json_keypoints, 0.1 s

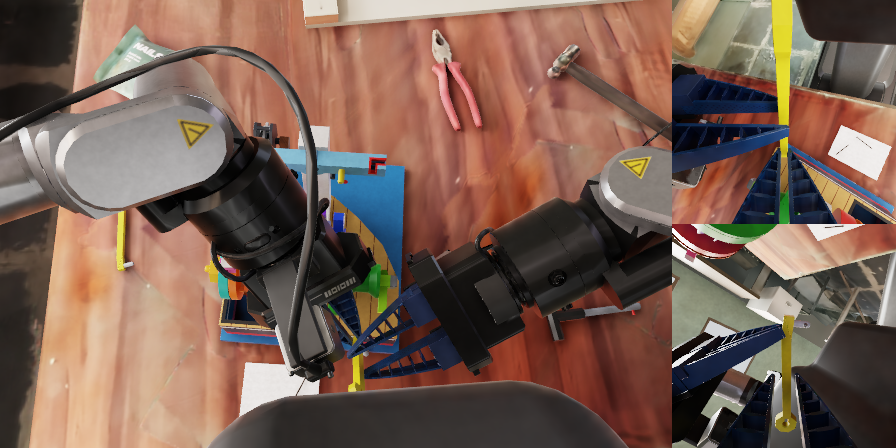R 200 -40 257, -35 89 -30, -74 -46 -49, 20. L 234 -28 221, -47 -44 -76, -34 89 -31, 6. Camera 134 -7 775, 37 -3 -93, -7 -100 0
{"right": {"points": [241.4, -146.6, 293.2, 214.4, -30.9, 267.1, 184.7, -49.2, 247.6]}, "left": {"points": [290.5, 24.8, 312.4, 229.3, -16.7, 217.0, 238.3, -40.0, 225.0]}}

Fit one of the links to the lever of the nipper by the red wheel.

{"right": {"points": [243.8, -154.4, 294.4, 216.4, -38.6, 268.9, 186.1, -57.3, 249.1]}, "left": {"points": [290.3, 24.7, 312.5, 230.3, -19.7, 218.1, 237.1, -37.4, 224.2]}}
